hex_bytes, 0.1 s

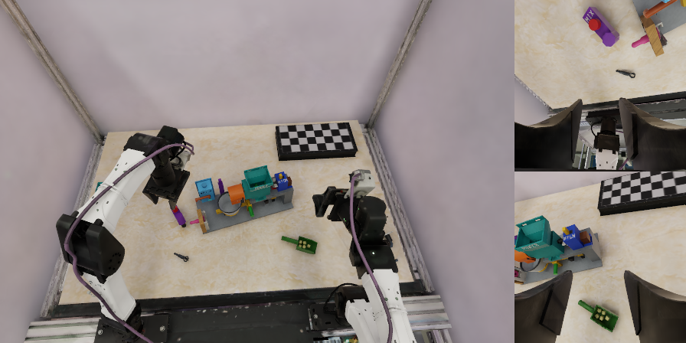R 201 757 427, -26 29 92, 94 30 17, 70. L -276 789 431, -8 99 11, 96 10 -28, 52. Camera 983, 0 83 56, 100 0 0

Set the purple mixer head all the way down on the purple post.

80080080080080080037482B7FC85580681C70E6EF
